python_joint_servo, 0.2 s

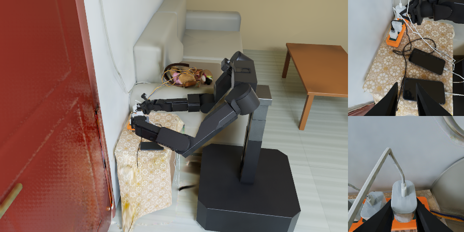R joints -30 6 15 -59 -12 -15 18, 654 -221 84, 93 -10 -35, -10 -100 3, 30. L joints 55 -25 -48 59 54 -54 -45, 558 83 186, 19 -74 -65, -97 -25 0, 26. Camera 162 1500 1239, 11 -82 -56, -99 -14 0
right.servo_j([-0.530, 0.110, 0.254, -1.031, -0.205, -0.256, 0.320])
right.gripper.move(0.030)
left.servo_j([0.957, -0.443, -0.832, 1.032, 0.948, -0.950, -0.786])
left.gripper.move(0.026)

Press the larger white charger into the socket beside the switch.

right.servo_j([-0.536, 0.100, 0.246, -0.994, -0.222, -0.245, 0.290])
right.gripper.move(0.015)
left.gripper.move(0.027)
